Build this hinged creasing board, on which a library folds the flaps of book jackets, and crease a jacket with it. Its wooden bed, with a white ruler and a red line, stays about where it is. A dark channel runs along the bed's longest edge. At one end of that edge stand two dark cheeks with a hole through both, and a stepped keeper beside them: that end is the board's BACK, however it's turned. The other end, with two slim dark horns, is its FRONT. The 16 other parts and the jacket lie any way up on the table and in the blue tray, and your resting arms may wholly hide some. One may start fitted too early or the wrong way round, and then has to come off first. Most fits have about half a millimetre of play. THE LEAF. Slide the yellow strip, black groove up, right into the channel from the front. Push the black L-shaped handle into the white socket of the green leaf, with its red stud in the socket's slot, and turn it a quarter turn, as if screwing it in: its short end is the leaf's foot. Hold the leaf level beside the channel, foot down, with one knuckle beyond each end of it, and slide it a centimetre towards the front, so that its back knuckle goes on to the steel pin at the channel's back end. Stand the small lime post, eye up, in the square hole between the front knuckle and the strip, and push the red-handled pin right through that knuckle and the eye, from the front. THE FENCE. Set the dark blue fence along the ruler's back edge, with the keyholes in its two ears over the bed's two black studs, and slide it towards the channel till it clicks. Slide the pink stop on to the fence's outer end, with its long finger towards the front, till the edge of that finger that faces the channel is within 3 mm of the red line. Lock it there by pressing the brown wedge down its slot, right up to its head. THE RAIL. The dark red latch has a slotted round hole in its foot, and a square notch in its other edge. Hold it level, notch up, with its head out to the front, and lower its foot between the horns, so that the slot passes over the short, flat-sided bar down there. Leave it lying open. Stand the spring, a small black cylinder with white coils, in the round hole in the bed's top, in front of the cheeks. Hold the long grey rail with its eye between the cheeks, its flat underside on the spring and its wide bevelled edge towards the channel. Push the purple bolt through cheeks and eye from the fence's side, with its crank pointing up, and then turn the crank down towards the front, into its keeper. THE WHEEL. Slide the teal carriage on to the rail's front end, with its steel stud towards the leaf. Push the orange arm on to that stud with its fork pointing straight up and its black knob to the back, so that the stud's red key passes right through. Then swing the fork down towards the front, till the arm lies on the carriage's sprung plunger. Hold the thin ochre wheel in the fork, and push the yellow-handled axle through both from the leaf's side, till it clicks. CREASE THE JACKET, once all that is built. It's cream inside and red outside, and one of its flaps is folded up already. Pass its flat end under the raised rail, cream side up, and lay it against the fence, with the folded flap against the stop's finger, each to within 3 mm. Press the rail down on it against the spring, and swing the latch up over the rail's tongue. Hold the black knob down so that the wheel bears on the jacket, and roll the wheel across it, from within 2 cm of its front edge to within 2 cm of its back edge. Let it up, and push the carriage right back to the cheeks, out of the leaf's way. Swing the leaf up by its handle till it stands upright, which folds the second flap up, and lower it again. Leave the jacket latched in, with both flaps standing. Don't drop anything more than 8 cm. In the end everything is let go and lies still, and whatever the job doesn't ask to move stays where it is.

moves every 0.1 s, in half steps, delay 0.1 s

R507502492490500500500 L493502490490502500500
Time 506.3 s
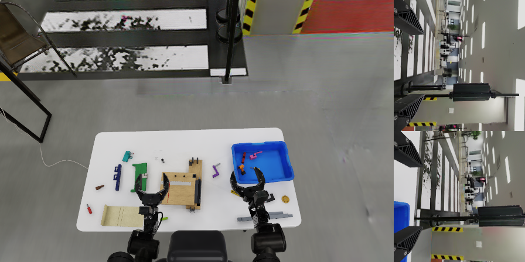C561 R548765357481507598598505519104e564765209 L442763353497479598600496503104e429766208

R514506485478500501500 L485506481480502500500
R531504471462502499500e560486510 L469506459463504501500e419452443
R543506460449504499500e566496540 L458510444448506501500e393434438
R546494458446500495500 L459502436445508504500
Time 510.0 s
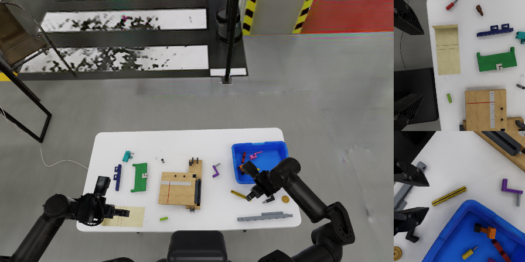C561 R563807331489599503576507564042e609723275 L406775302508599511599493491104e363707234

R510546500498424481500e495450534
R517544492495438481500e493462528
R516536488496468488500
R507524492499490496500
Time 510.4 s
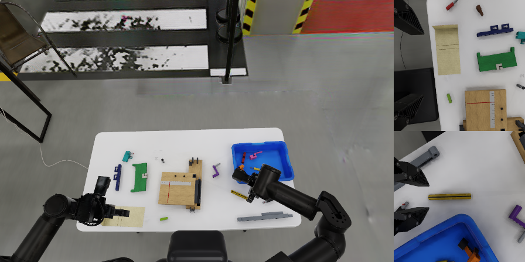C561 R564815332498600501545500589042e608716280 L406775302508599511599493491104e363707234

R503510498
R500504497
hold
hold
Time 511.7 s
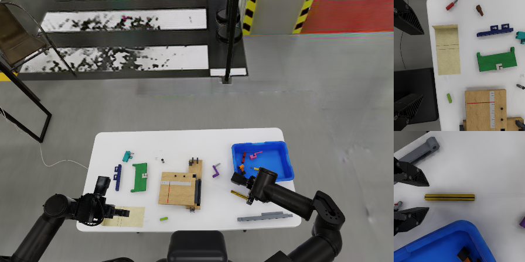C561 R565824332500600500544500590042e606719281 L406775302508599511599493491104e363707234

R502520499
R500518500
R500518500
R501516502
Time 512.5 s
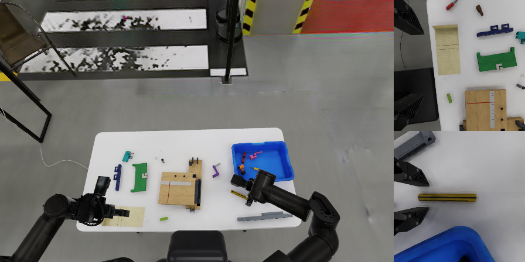C561 R565831332500600500544500590042e605723282 L406775302508599511599493491104e363707234

hold
hold
hold
R500500503500500500460
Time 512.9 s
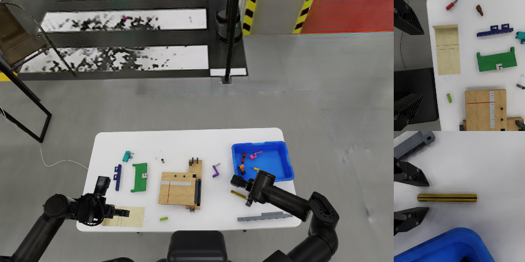C561 R565832332500600500544500590042e605723282 L406775302508599511599493491104e363707234

R500500503500500500460
R499500498498500501467
R501504494497500500486
R501504494497500500485
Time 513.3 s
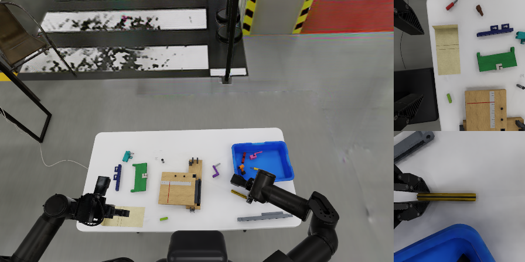C561 R565832333500600500544500590015e605723282 L406775302508599511599493491104e363707234

R501504494499500498485
R501504494
R501504494
R501504494
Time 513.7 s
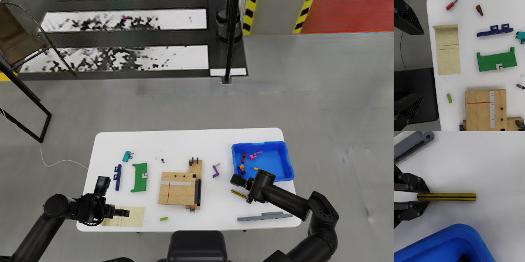C561 R565832333500600500544500590015e604723282 L406775302508599511599493491104e363707234

R501504494
R501504494
R501504494
R501504494
R501504494
R501504494
R501504494
R501504494
R501504494
R501504494
R499492496 L514518502497496490500
R499480496 L529534505497494480500
R483458490500508500490 L554562515495488461500
R466442488503516500490 L576582520493484445500
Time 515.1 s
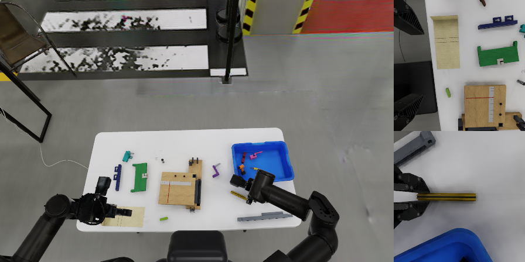C561 R565830331501600499545501589015e604723282 L411780304519598510598481494104e363708235

R422448474504532502490 L585588519491488442500
R392462457502546503490 L585580516492492443500
R415478464499532506490 L550548507496496468500
R412478456498544501490e471528512 L546544495495500471500
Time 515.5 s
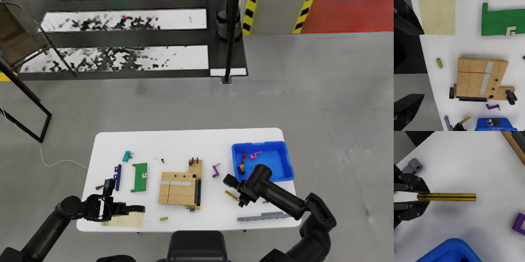C561 R553822325501600500560499580015e601730282 L427795308555583509583445502104e363709240

R428482472500532503490 L542528499498502471500
R409482456499546498490e486508511 L536542488492502473500e507406605
R439490466499534498490e493498508 L538532494496502475500e514414615
R428494452498538497490 L552550456490516467500
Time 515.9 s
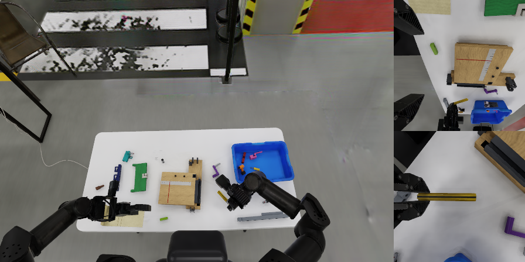C561 R538820319499600501577500564015e598734283 L437799310572569509569428502104e364701254

R406492449500548497490 L566550442487520450500
R380496431498550501490 L556546425483528450500
R377498427497550502490 L537536409479534453500
R376502426497550502490e449554499 L505514411477538460500
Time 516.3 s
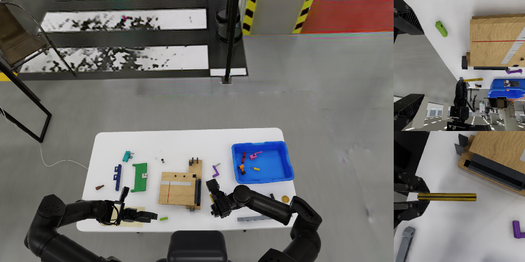C561 R519818309501600501595498533015e593739282 L448805299591540491540408499104e374702278

R374506427500550503490e436544511 L481502412473540465500
R399518443500538500490 L470494437477530477500
R421526459498528501490 L470494457483522488500
R462526486500516500490 L481496482492510496500
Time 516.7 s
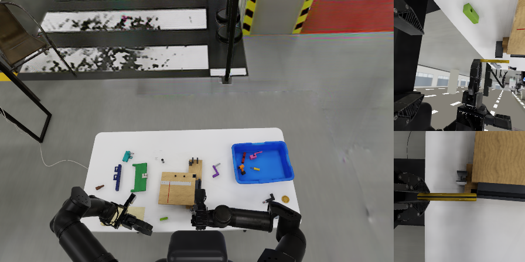C561 R497821298501600501600499500015e582748283 L446803284592514463518402508104e384714289

R487520500e488486524 L492504493
R502510509e498480524 L498504497
R504500512
R500498507
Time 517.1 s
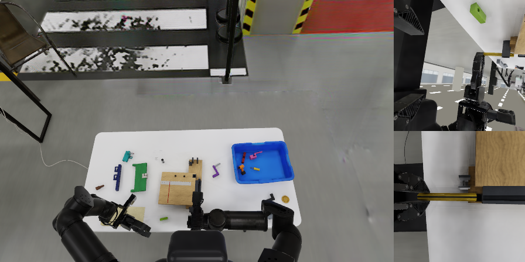C561 R494824296501600500600499496015e578748285 L444803282591513461518402509104e385715290

R499498506
R499498506
R499498506
hold
hold
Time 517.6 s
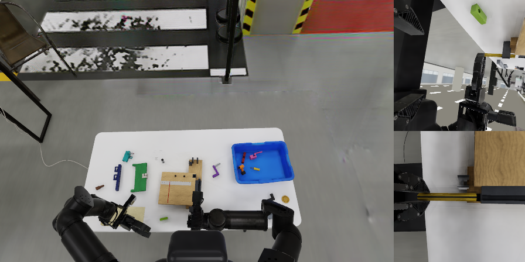C561 R494824297501600501600499496015e578748286 L444803282591513461518402509104e385715290

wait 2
R499504506
R500506510499502498490
R500504507e493486518
Re498486517
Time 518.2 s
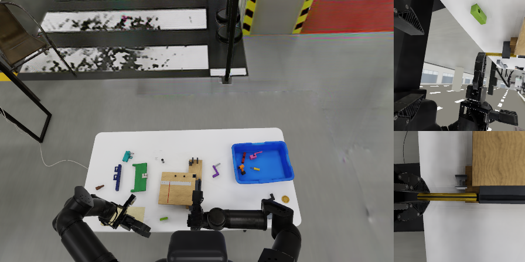C561 R494825298501600500600499495015e578748286 L444804282591513461518402509104e385715290

hold
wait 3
R502502496
R502502496
R502502496e498486514
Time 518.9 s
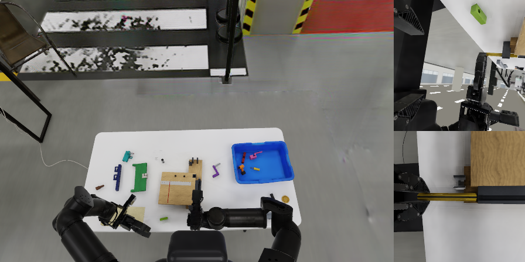C561 R494825298501600500600499495015e578746288 L444804282591513461518402509104e385715290

Re498486514
R504498505
hold
hold
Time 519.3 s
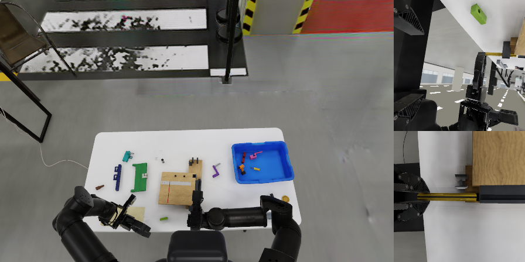C561 R494825298502600500600498495015e578744290 L444804282591513461518402509104e385715290

hold
R501500504
R500500507500498497490
R501500512e494476525
R500500513e495468529
R503500518
R502500513
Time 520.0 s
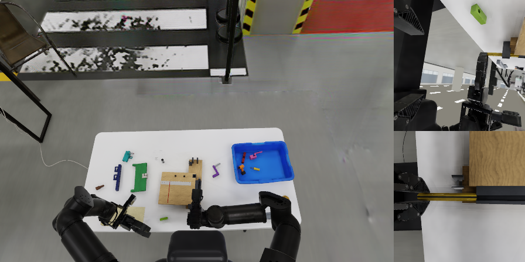C561 R494825299502600500600498495015e577741293 L444804282591513461518402509104e385715290

R500500507
Re498486511
Re498486511
hold
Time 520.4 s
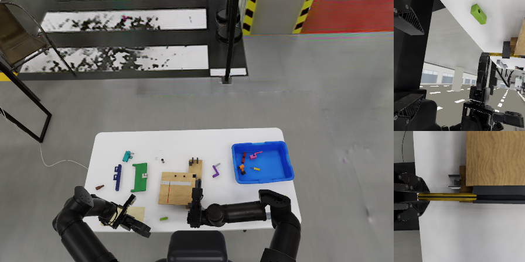C561 R494825301503600500600497495015e576739295 L444804282591513461518402509104e385715290

hold
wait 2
R500500507
R501500512
R502500519
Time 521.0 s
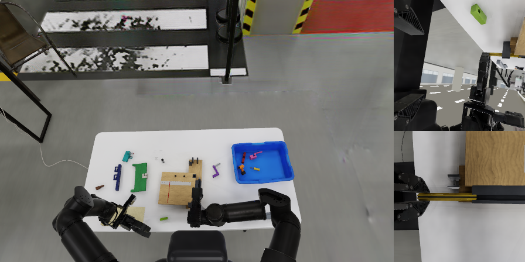C561 R494825301503600500600497496015e576738296 L444804282591513461518402509104e385715290

R501500524e494470522
R501500527e492466526
R503500528
R501500522
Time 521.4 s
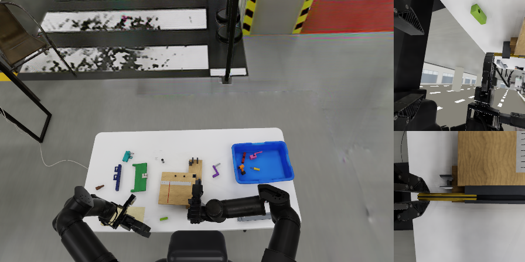C561 R494825305503600500600497495015e575734299 L444804282591513461518402509104e385715290

R500500517
R500500520e496478515
R501498524e495474516
R502498526
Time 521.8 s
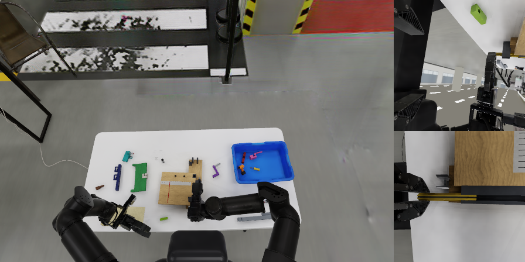C561 R495825307503600498600497496015e574732300 L444804282591513461518402509104e385715290

R501498524
R500498517
R499498516
R499498516
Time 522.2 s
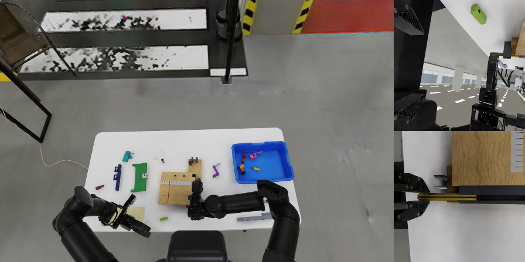C561 R495825308503600499600497496015e573731301 L444804282591513461518402509104e385715290

R499498516
R501498514
R501498514
R501498514
R501498514
R500498510
R500498510
R499498508
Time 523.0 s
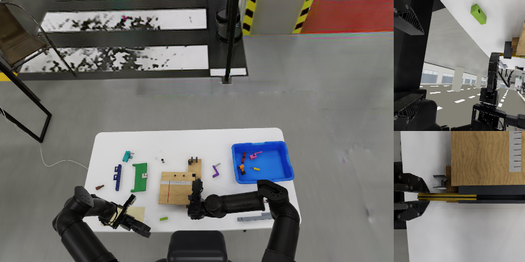C561 R495825309503600499600497496015e573731302 L444804282591513461518402509104e385715290

R499498506
R499498506
R499498506
R500498503
hold
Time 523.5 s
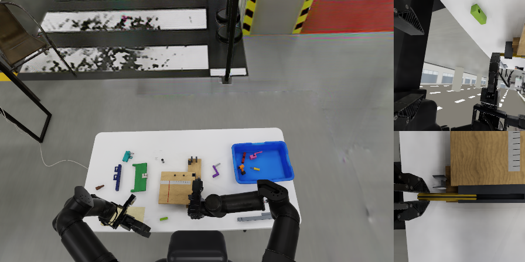C561 R495825310503600500600497496015e573730302 L444804282591513461518402509104e385715290

hold
R498500501501500502514
R498500501501500502509
R499500498498500501507
R504504485
R502504489
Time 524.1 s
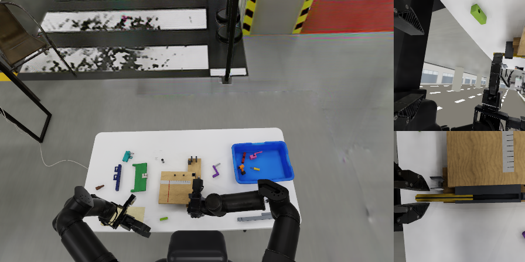C561 R494824311502600501600498495023e574730302 L444804282591513461518402509104e385715290

R501504492
R501504492
R502502493
R501502494
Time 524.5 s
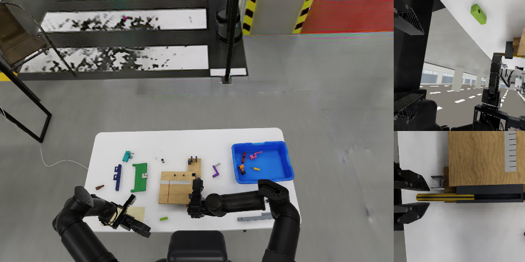C561 R495825311502600500600498495023e574730302 L444804282591513461518402509104e385715290

R500492497
R500484497500500497500
R500466503
R495450506
